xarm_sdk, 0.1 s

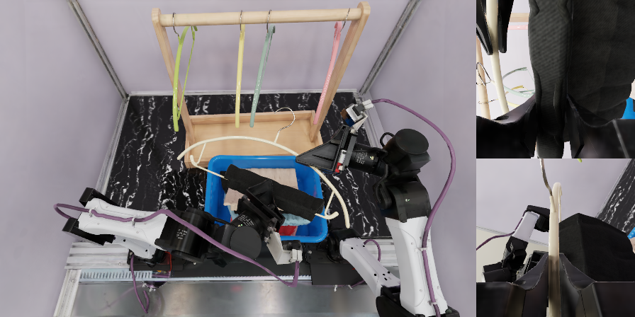R 127 -120 456, 36 93 1, 39 -14 -91, 12. L 71 -44 398, 65 -71 -27, -28 10 -95, 29. Camera -165 22 957, 50 0 -87, -1 -100 -1
right.set_servo_cartesian([127.3, -119.6, 455.6, -89.7, -24.6, -21.0])
right.set_gripper_position(112)
left.set_servo_cartesian([71.4, -44.0, 398.1, -105.5, -7.8, -135.4])
left.set_gripper_position(284)

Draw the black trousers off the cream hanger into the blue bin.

right.set_servo_cartesian([142.2, -124.7, 448.7, -89.7, -23.8, -24.2])
right.set_gripper_position(0)
left.set_servo_cartesian([35.0, -5.2, 410.6, -106.1, -6.0, -134.2])
left.set_gripper_position(0)
